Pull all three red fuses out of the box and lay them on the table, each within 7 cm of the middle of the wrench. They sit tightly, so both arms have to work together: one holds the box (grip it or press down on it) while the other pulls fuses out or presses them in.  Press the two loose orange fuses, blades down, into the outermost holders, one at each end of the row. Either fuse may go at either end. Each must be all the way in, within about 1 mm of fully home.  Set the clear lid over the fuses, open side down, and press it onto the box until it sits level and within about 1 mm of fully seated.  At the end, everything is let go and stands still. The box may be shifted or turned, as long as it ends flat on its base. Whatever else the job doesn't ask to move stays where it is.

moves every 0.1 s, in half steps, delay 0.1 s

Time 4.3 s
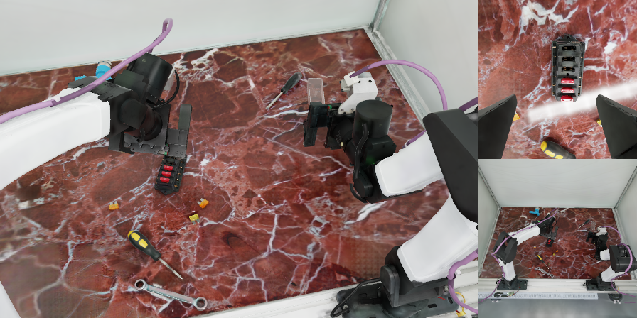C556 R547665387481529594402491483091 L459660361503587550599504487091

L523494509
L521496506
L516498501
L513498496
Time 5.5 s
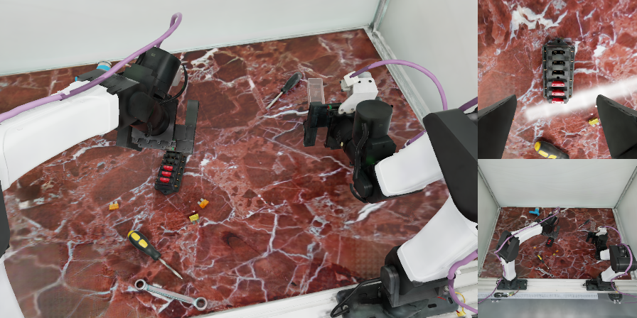C556 R547665387481529594402491483091 L462659362505587548599502487091

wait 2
L504514511507502497500
L507530518509502496500
L506556520509502496500
L504580513506504499500
L500568508
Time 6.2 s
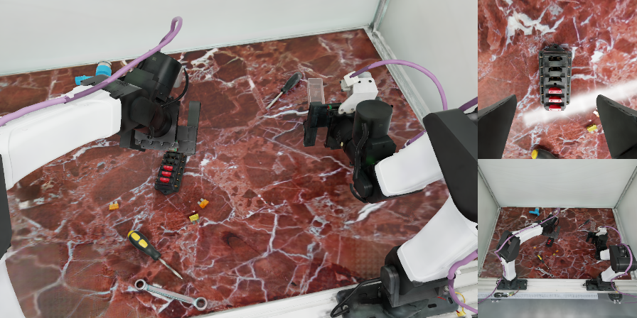C556 R547665387481529594402491483091 L463665363506586550599501486091

L501560506
L500546508506502499500
L500540508506502499500
L498544502
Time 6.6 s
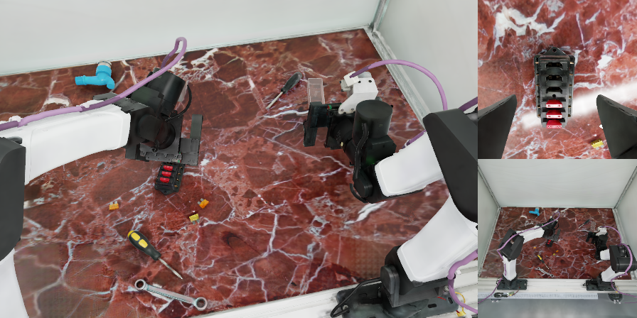C556 R547665387481529594402491483091 L463672364507586551599501486091

L496542499502502500500
L494538497
L494534497500502502500
L494530497
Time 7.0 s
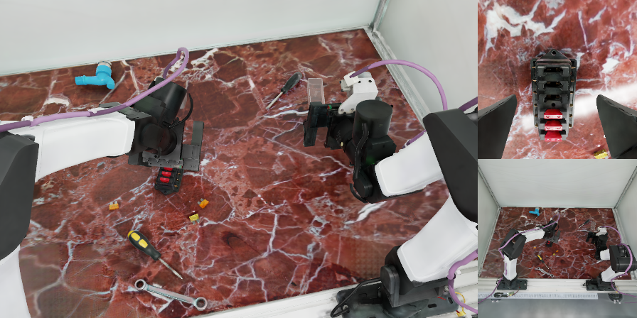C556 R547665387481529594402491483091 L463677364507586550599501486091

L493528495
L491528492500502502500
L490528490497502504500
L490524490
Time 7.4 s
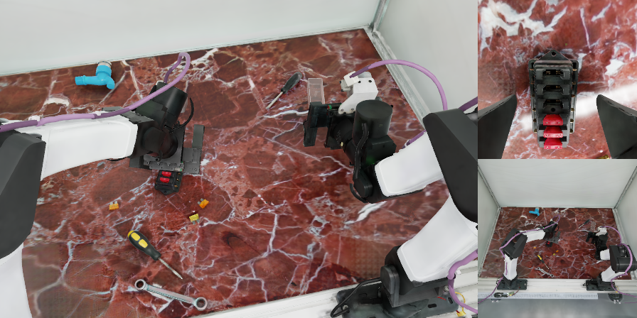C556 R547665387481529594402491483091 L463679363506586550599501486091

L491520492498502502479
L491514492500502502479
L491514492500502502484
L491514494
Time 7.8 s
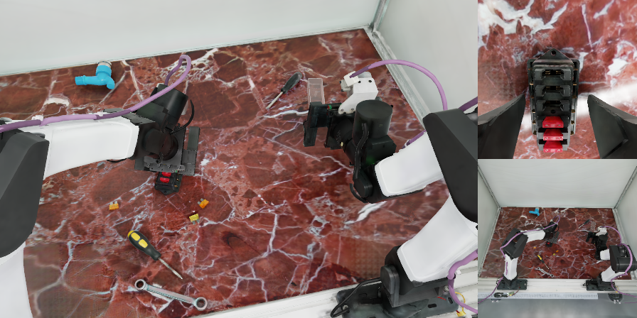C556 R547665387481529594402491483091 L463680363506587549599501486070

L491512492
L491512492
L491514492
L491512492
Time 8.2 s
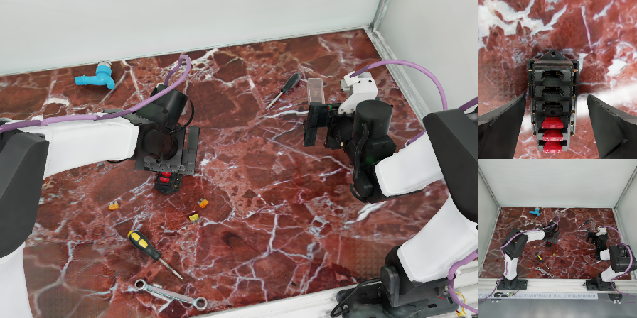C556 R547665387481529594402491483091 L463680363506586550599501486070

L492512490
L492514490497502504460
L492514490497502504460
L492514488497502504460
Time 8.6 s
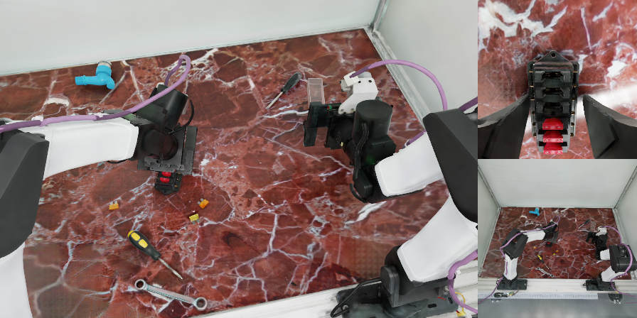C556 R547665387481529594402491483091 L463680364507586551599500486052

L490514488495502503460
L490514488495500503460
L490514488495500503460
L490514488495502503490
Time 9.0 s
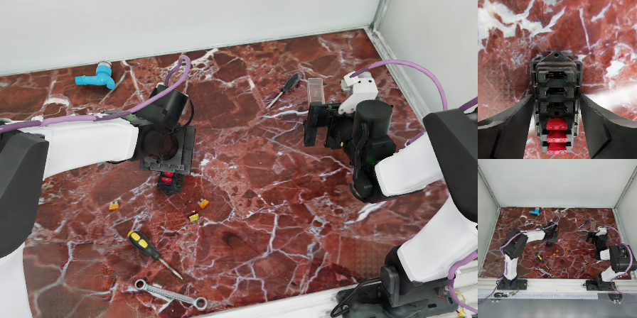C556 R547665387481529594402491483091 L463680364507586551599500485052

L490514488495502503490
L492514488
L493514486495502503490
L493514486
L493514486495502503490
L493514486495502503490
L492514488495502503490
L488494479491502506490
L484474468486500507490
L486442469486502507490
L489410473489500506490
L520400481497506504490
L554392492509510498490
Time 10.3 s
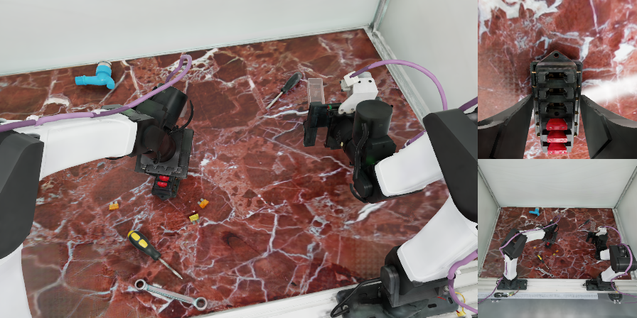C556 R547665387481529594402491483091 L461676359503590543599504485053

L562408496511512494490
L576430488511514496490
L576446488509512496490
L571452492509510494490
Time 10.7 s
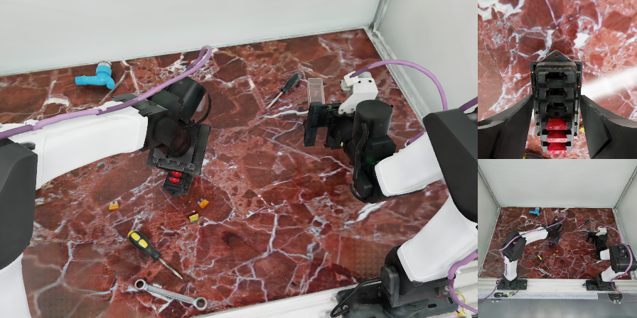C556 R547665387481529594402491483091 L471671357508590544597503476053

L581458491509512494490
L584468488507512495490
L575476490507510497490
L580482487504510499490
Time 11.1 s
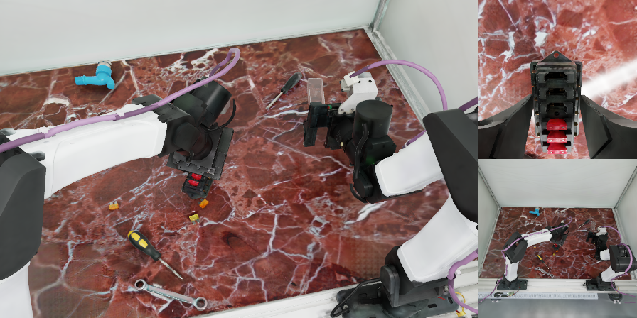C556 R547665387481529594402491483091 L483668353514588545595502467053

L578484485504510499490
L571480490504508499490
L577480491507510497490
L581482491509510496490
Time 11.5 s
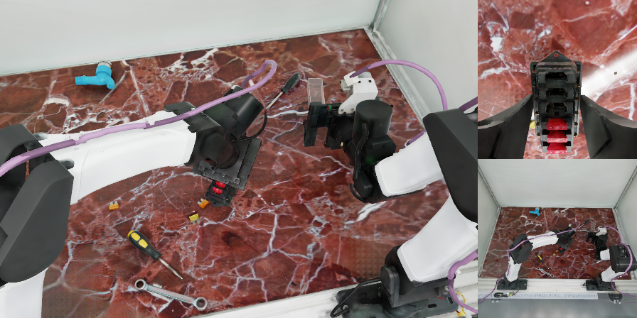C556 R547665387481529594402491483091 L496669348518589542591501458053

L576482495509510496490
L565498499509506496490
L555510509509504494490
L538522516509500494490
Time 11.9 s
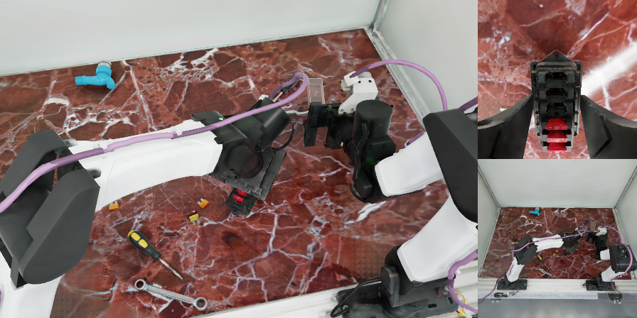C556 R547665387481529594402491483091 L505672344521589541587501451053

L528524522512496492490
L520512520512496492490
L515512517509496494490
L509512514509496496490
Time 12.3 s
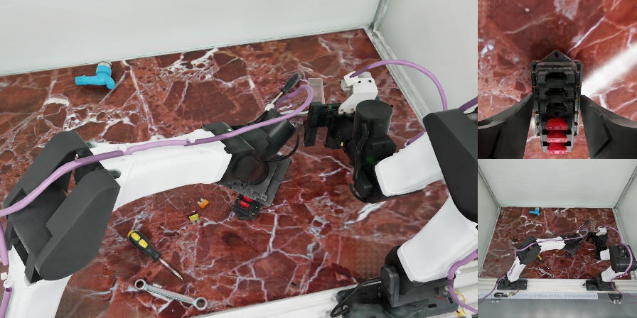C556 R547665387481529594402491483091 L507676345523588542587501451053

L508514512507496497490
L504514509507496497490
L506508511507496497490
L506506509506496499490
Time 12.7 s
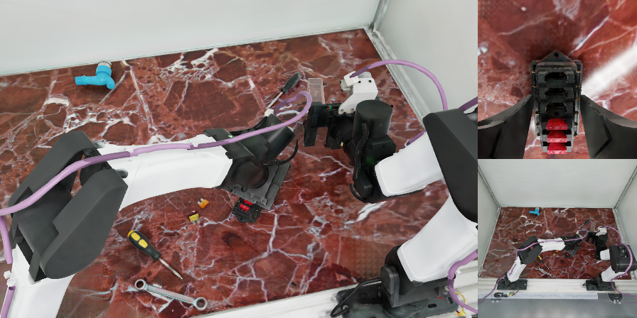C556 R547665387481529594402491483091 L507680345523588542587500451053

L503508507504496501490
L499510504
L499510504
L499510504
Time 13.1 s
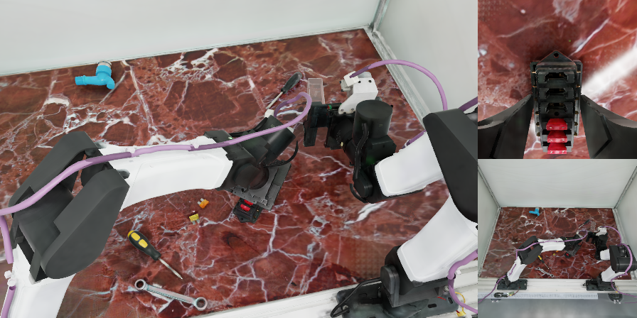C556 R547665387481529594402491483091 L508680346523587543587501451053

L499510504
L499510504
L499510504
L498510502
L498510502
L498510502
L498510500
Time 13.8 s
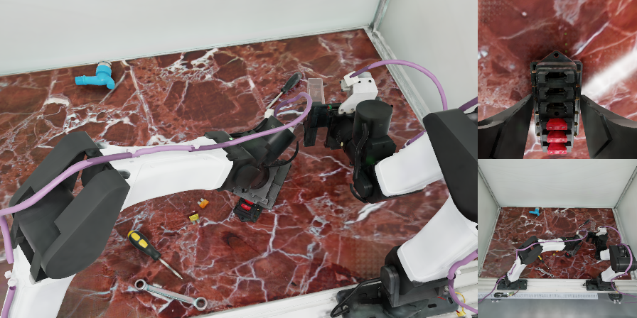C556 R547665387481529594402491483091 L508680346523587544588501452053

L496510497
L494510497
L494510497
L496504497
L498500500500500500490
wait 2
L498500500500500500514
L498500500500500500514
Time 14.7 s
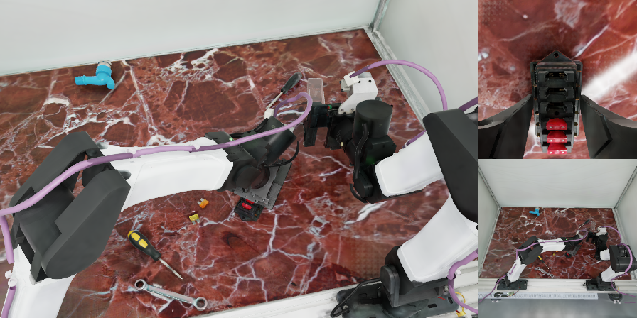C556 R547665387481529594402491483091 L508680347523586545588501453053

L498500500500500500513
L494502497
L493502496
L495500495
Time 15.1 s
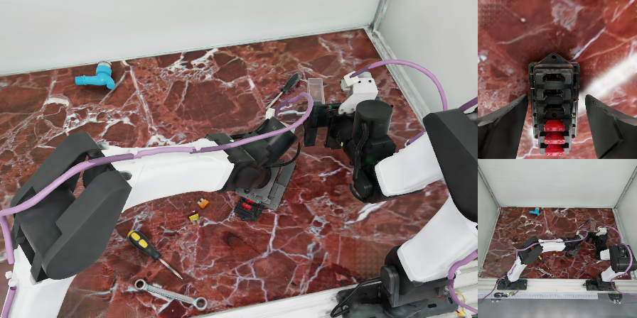C556 R547665387481529594402491483091 L509680347524585546588501453065

L495500495
R505520487484506497492 L486482487493502507517
R507540473469512494492 L478462479490502510517
R503540464461514490494 L482432486492502509512
R497522465461516492500 L492404498495500505500
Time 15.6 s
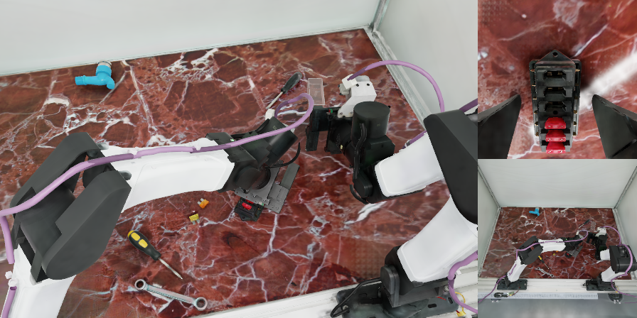C556 R548670384484537591401493486084 L508680346522587544588502453081

R493506472465518493500 L504382511502500498500
R491496474465520493500 L520358522517500485500
R489496471460522494500 L520352522529500479500
R489494471460522494500 L517352520533500476500
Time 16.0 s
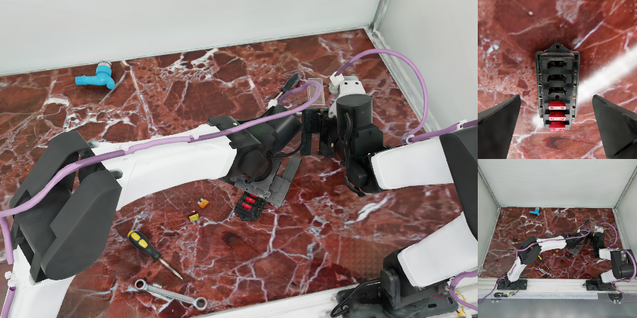C556 R544671379490555583400495492084 L508672346520588543588503453082

R486490469458522496500 L511358506545498468500
R483490462454524495500 L506374489554498464500
R478490457450524496500 L496398467561498461500
R477492453445526497500 L500400467568498456500
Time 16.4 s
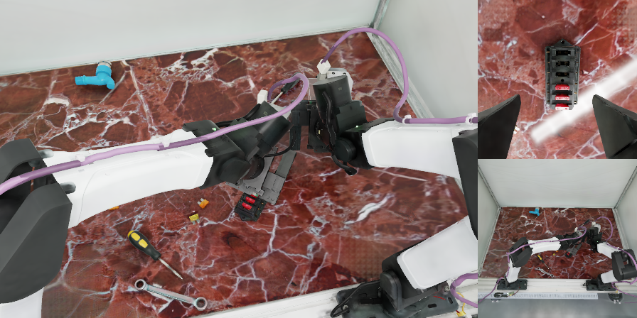C556 R539667377496568573400494499084 L503664341525579556588504454082

R480504447440526496500 L503398472573496451500
R481510441438528496500 L502398478575496450500
R479508439437526498500 L504404480570496453500
R475504438439526500500 L503410482564498455500
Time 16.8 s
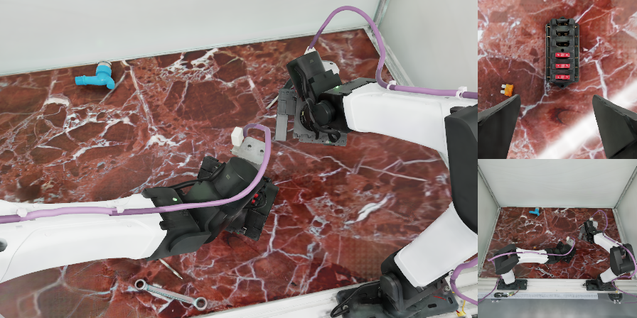C556 R534666374501583556401495509084 L498664331534563570588505454082

R474500438438524504500 L508420491548500465500
R472498437438524506500 L509430496536500474500
R468498435437524508500 L517428507527500479500
R466496434437524508500 L518430512520500481500
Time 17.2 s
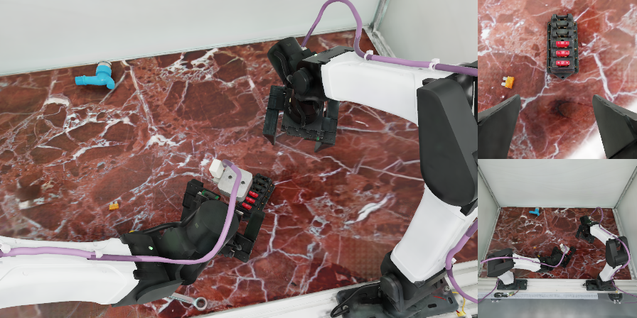C556 R528666370504594534402496520084 L496665326539548579588505453082

R464496432437524510500 L518432514518500483500
R464492434438524512500 L516436513515500485500
R464490434438524514500 L514438511515500487500
R466488436440522515500 L514440511513502488500
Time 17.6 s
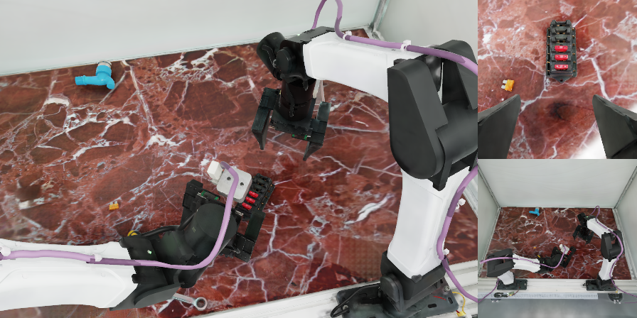C556 R522666365500600510405497530084 L496663326540545580589504454082

R474488446453518511500 L515446509513502488500
R477488449455516510500 L513462507508502491500
R483486454460516508500 L509482504
R483484462462516509500 L508494502
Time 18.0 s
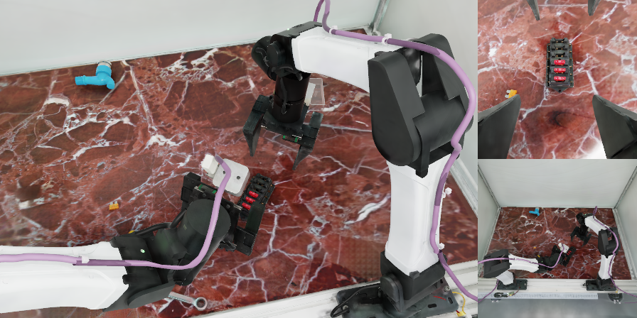C556 R517666360494599491407497536084 L497657327542539582589502454082

R488486467468514508500 L506496501
R490486467468514506500 L506496501
R488486469468514508500 L506496501
R487488473468514506500
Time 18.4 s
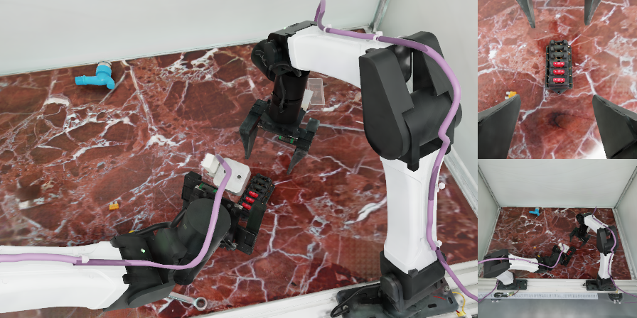C556 R514666358488597480409498541084 L498656328542538582588502453082

R492490476473512505500
R498492479477512502500 L498506498
R502488482482510500500 L498508498
R503486484486508499500 L498508498
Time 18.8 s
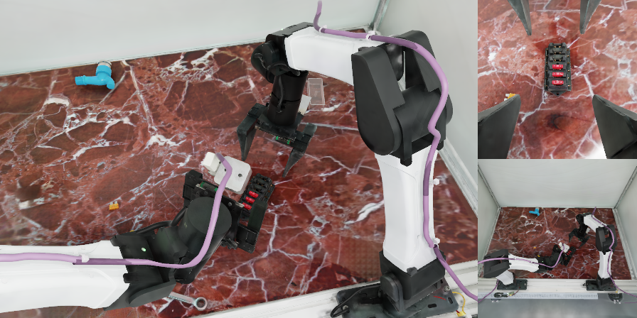C556 R512667357485596474410498544084 L498655328543537582588502453082

R503486484486506499500 L498508498
R503486484486506499500 L498508498
R505486485486506499500 L498508498
R505486485486506499500 L498506500
R505488485488504498500 L498506500
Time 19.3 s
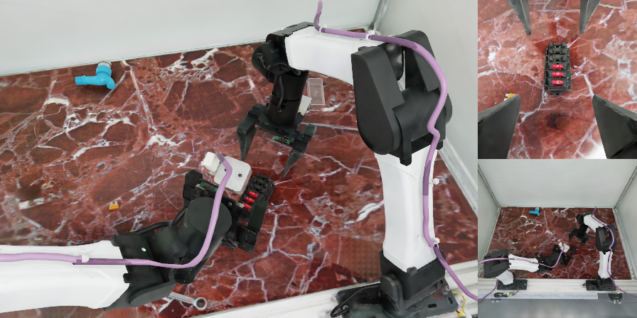C556 R512666357485595472411499545084 L498655328543537582588502453082

R505492487490504498500 L498506500
R502494490494502499500 L498506500
R501498494 L498506500
L498506500
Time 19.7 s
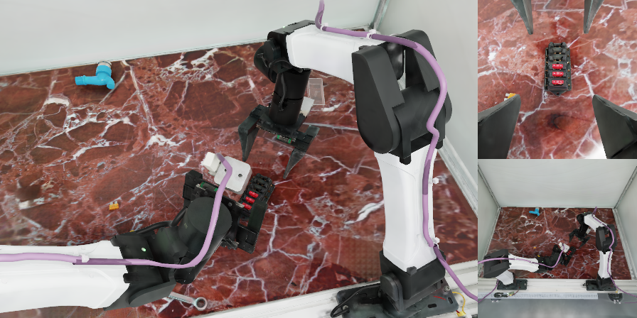C556 R513665355485594469412501547084 L498655328543538582588502453082

L498506500
L498504500
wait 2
R495516505504500501500
R490532508508500502500
R487550504507500504500
R489566496
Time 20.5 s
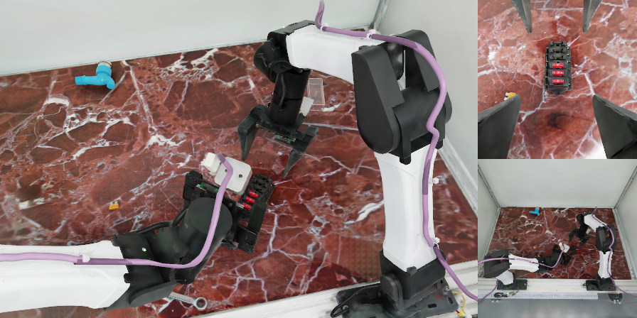C556 R512666356484594470412500547084 L498656328542538582588502453082

R491574492502498500500
R493572496
R493568496502496500500
R495564495
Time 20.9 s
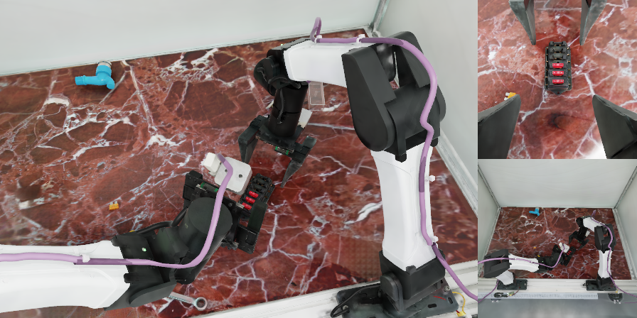C556 R512676355484594470412500548084 L498656328542538582588502453082

R496552491500496500500
R498542487498496498500
R498526487498496498486
R498518487500496500486
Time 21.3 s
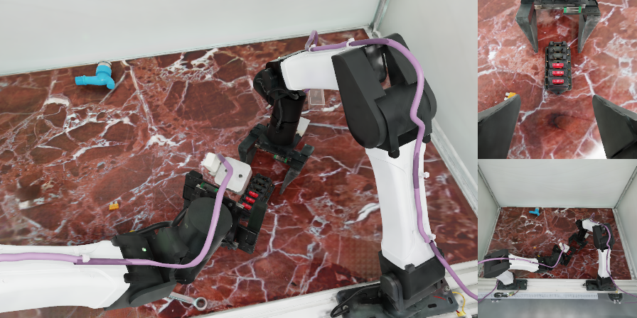C556 R512682355484594469412501548080 L498656328542538582588502453082

R498512487500496500489
R500512488
R500510488
R500510488
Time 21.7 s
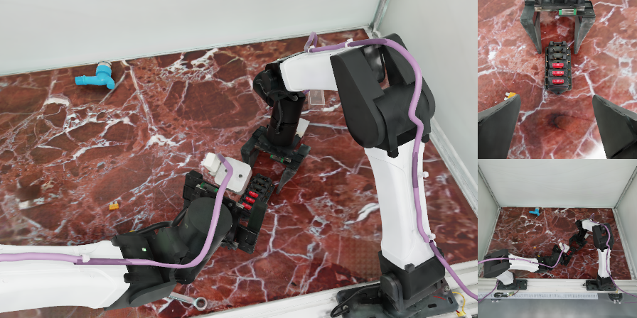C556 R512682355484594469412501548070 L498656328542538582588502453082

R500510490
R500510492
R501510494502496498460
R501510494503496496460
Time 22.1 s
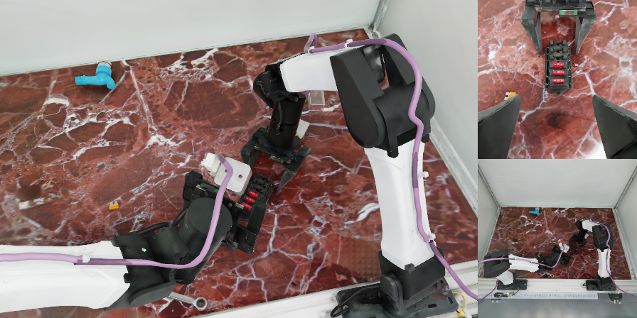C556 R512682354483593468412501548059 L498656328542538582588503453082

R501510496503496496460
R502508498505496497460
R502508498503496496460
R502508498503496496460
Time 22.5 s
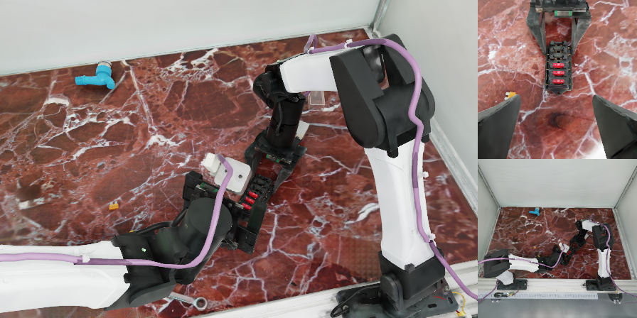C556 R512682354483593468412501548053 L498656328542538582588503453082

R502508498 L521496516507500493460
R502508498 L541492532515500487460
R506518503505496493490 L546508544517500485460
R509526504508496491490 L546512548517502487482
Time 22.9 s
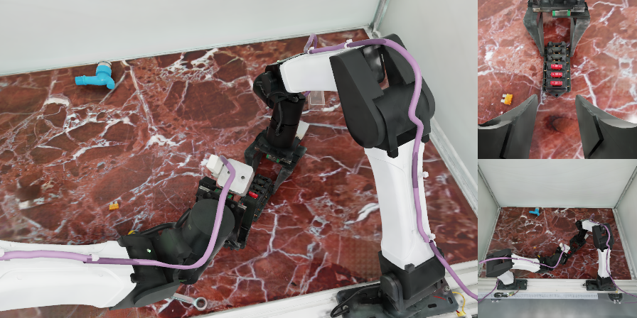C556 R512682354483593468412501548053 L500659329543537582588503453041

R511530506508496491490 L537498548517500485486
R515536507509494487490 L528488542515500487495
R518542510511494486490 L522484533511500488500
R520548510511494486490 L519484528508500489500
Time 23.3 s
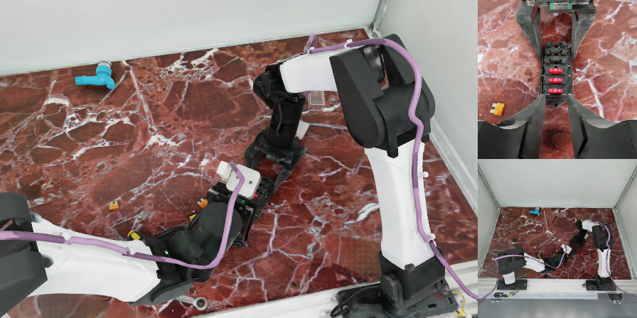C556 R512682354483593468412501548053 L502666333542535584589504454026

R520550512511494484490 L515486525508500491500
R524556513514494482490 L514486521505500493500
R526560515514494480490 L513486519505500495500
R527566518516492481490 L511484516505500495500
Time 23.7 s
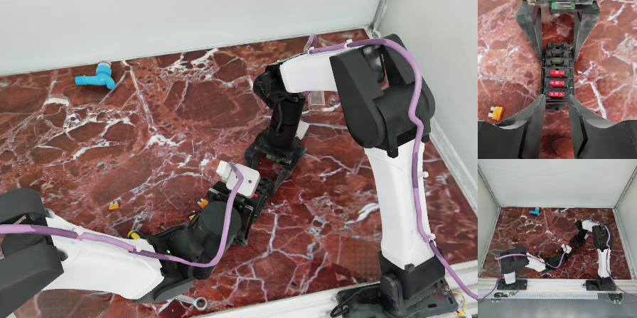C556 R512682354483593468412501548053 L502668334542534584589503454026

R531570518516492479490 L511486518505500495500
R531570518516492479490 L511486516505500495500
R531570518516492479490 L511486516505500495500
R531570518516492479490 L513482515505500495500
R531570518516492479490 L513480515507500495500
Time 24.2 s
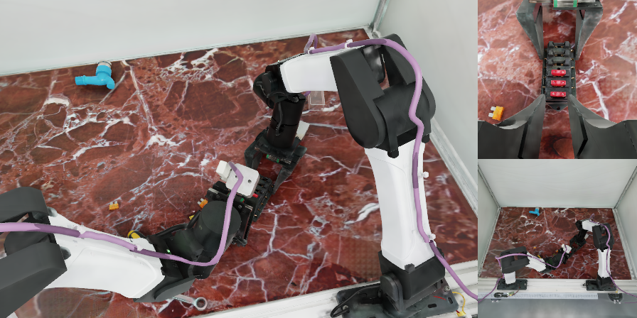C556 R512682354483593468412501548053 L502668335542535584589503454026

R531570518516492479490 L513482515507500495500
R531570518516492479490 L513482515507500495500
R531570518516492479490 L511482514505500495500
R529570518516492479490 L510482512505500495500
R531570518516492479490 L507486507
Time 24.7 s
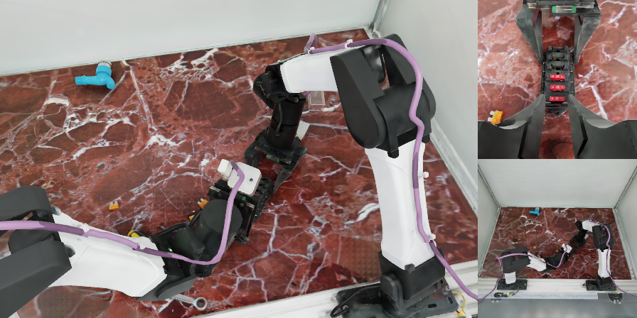C556 R512682354483593468412500548053 L503667336542533584589503454026

R531570518516492479490 L504494501
R529570518516492479490
R531570518514492478490
R531570518514492478490
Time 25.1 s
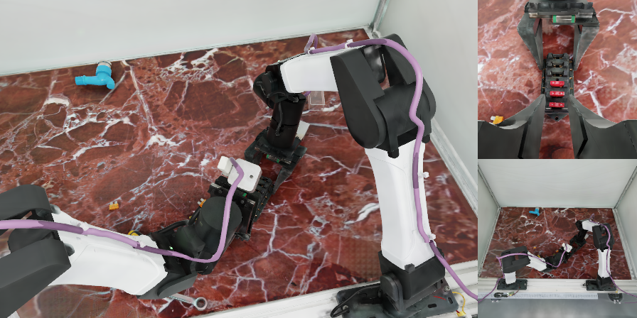C556 R512682354483593468412500548053 L503666337543531585589503454026

R529570518516492479490 L502508500500502498500
R529570518514492478490 L504514503
R531570518514492478490 L501524504
R531570518514492478490 L497530504
R531570518514492478490 L494528501
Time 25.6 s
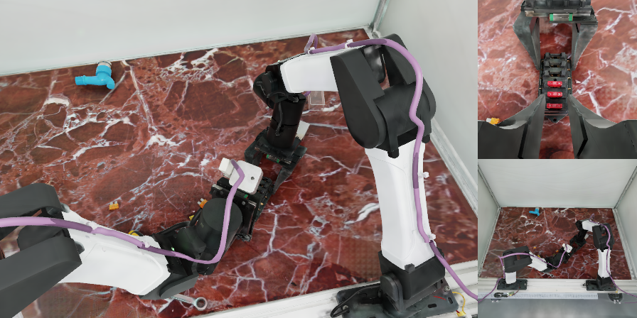C556 R512682354483593468412500548053 L504668337544531585589502454026

R529570518514492478490 L492526498498498502500
R529570518514492478490 L487532493495500505500
R529570518514492478490 L480540488492500511500
R529570518516492479490 L480536488492500511500
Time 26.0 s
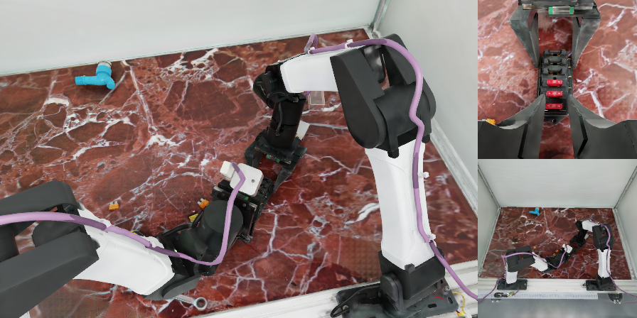C556 R512682354483593468412500548053 L504671337544531584588503453026

R529570518516492479490 L480532490494500509500
R531570518514492478490 L480530490494500509500
R531570518514492478490 L482530490494500509500
R531570518514492478490 L482528490494500509474
R529570518514492478490 L482528490494500509474
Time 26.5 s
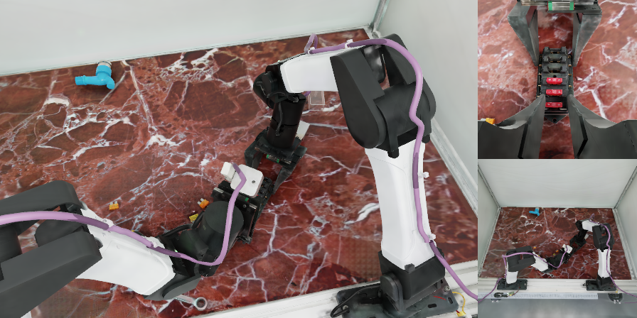C556 R512682354483593468413500548053 L504671338543532585589503454022

R529570518516492479490 L486526487493500507484
R529570518516492479490 L486526487493500507484
R531570518514492478490 L486526487493500507484
R531570520516492479490 L497488495501500496490
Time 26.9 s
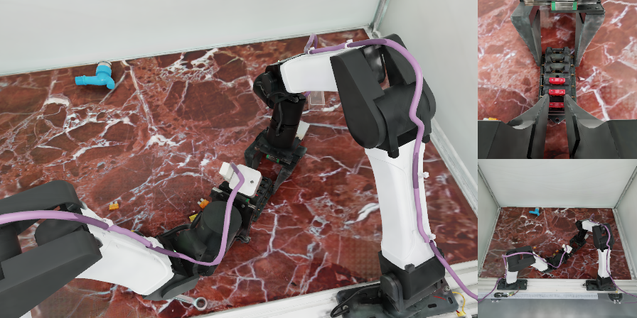C556 R512682354483593468413501549053 L504671338543531585589503454017

R531570520516492479490 L507452505509498485490
R531570520516492479490 L511440508512498482490
R531570520516492479490 L514428511512496478490
R531570520516492479490 L516424513515496476490
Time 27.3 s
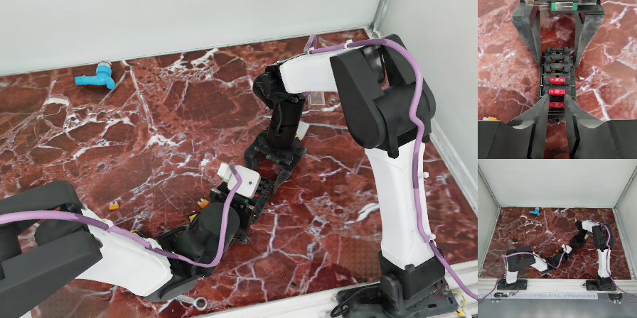C556 R512682354483593468413501549053 L503671337544530585588502453017

R531570520516492479490 L517420516515496474490
R530570522516492479490 L519416518515496474490
R530570522516492479490 L519412518516496472490
R530570522516492479490 L521410518518496473490
R530570522516492479490 L523406519518496471490
R530570522516492479490 L525404519518496471490
R530570522516492479490 L526400521518496469490
R530570522516492479490 L526400521518496469490
R530570522516492479490 L526402521518496469490
R530570522516492479490 L527402520518496469490
R530570522516492479490 L527402520518496469490
R530570522516492479490 L527402520518496469490
R530570522516492479490 L526402521518496469490
R530570522516492479490 L526404521518496471490
R532570523516492479490 L526408521518496471490
R532570523517492477490 L527412520518496471490
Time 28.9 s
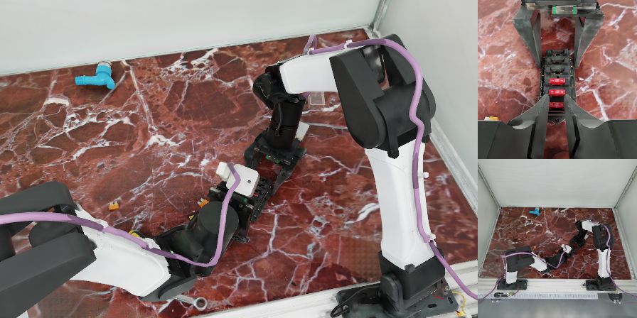C556 R512682353482593467413501549053 L504669337544529585589501454017

R532570523517492477490 L521434516515498476490
R532570523517492477490 L503504505
R532570523517492477490 L489560496491500515490
R532570523517492477490 L487572491488500520490
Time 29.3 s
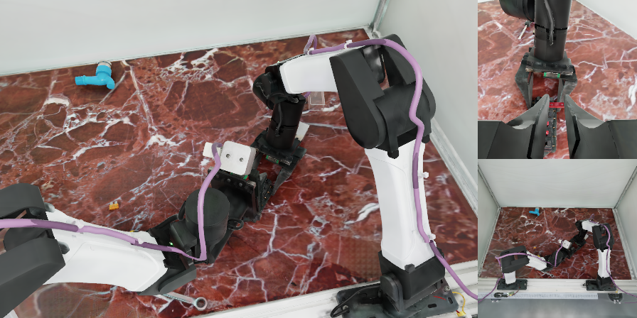C556 R512682353482593467413501549053 L509650341547509588588488454017

R532570523517492477490 L487566491488500520490
R532570523517492477490 L488550489491500517490
R532570523517490477490 L489532494494500511490
R532570523517490477490 L493518496497500506490
